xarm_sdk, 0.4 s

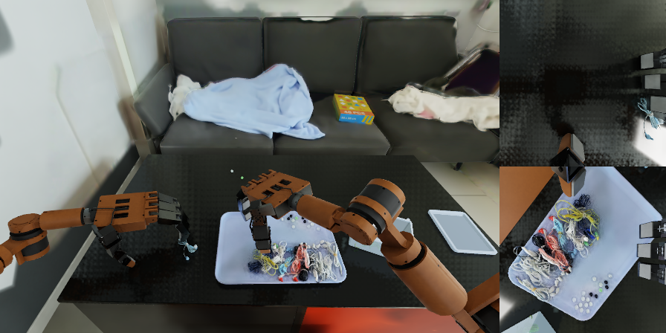R 496 -50 110, -40 -20 -89, -88 35 32, 109, tips -130 -33 146, -219 -157 114, -195 -189 112, -168 -215 99. L 515 327 16, -17 21 -96, 87 -42 -25, 114, tips -131 42 141, -208 167 92, -184 200 96, -153 224 94. Base. Camera 86 0 668, 79 -1 -61, -1 -100 0
right.set_servo_cartesian([495.8, -50.3, 110.4, 160.4, -18.4, -105.4])
right.set_gripper_position(816)
right.move_thumb(-130.3, -32.6, 145.7)
right.move_index(-218.9, -157.1, 113.6)
right.move_middle(-195.2, -188.7, 111.7)
right.move_ring(-168.1, -214.8, 99.2)
left.set_servo_cartesian([515.2, 327.1, 15.9, -165.4, -6.4, 62.7])
left.set_gripper_position(804)
left.move_thumb(-131.4, 42.2, 141.0)
left.move_index(-207.7, 167.1, 92.3)
left.move_middle(-184.3, 200.1, 96.5)
left.move_ring(-152.7, 223.8, 94.3)
base.move(0.0, 0.0, 0.0)

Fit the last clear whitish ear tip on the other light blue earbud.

right.set_servo_cartesian([531.9, -120.9, 94.1, 161.8, -20.1, -112.3])
right.set_gripper_position(765)
right.move_thumb(-130.7, -34.3, 144.7)
right.move_index(-210.3, -151.8, 119.3)
right.move_middle(-186.5, -182.8, 117.3)
right.move_ring(-160.9, -209.5, 103.9)
left.set_servo_cartesian([514.2, 327.9, 14.0, -164.5, -6.7, 62.8])
left.set_gripper_position(798)
left.move_thumb(-131.3, 42.6, 140.8)
left.move_middle(-184.4, 200.4, 97.0)
left.move_ring(-152.8, 224.0, 94.8)
